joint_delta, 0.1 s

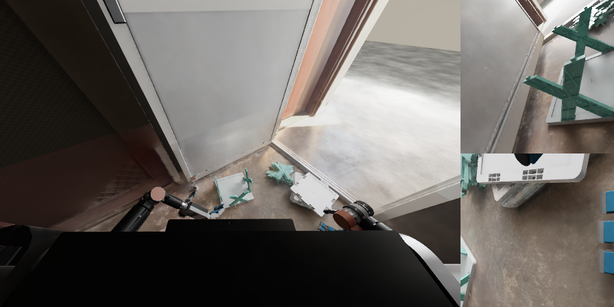R joints 103 -69 59 70 18 -90 -26, 358 -580 95, 66 63 -42, 63 -15 76, 72, tips -100 -54 143, -121 -143 145, -92 -156 141, -66 -175 139. L joints -94 -84 -76 74 -51 -79 5, 463 177 167, 97 -18 -14, -22 -94 -27, 144, tips -104 36 147, -156 204 127, -127 222 126, -94 234 127. Torso joints 11. Base. Camera 130 -2 957, 66 0 -75, 0 -100 -1

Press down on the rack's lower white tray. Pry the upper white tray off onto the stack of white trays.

R481516515575502447508523t500504502i492488500m492488501r493488501 L500500500500500500500501t499500500i500500500m500500500r500501500 B500500500
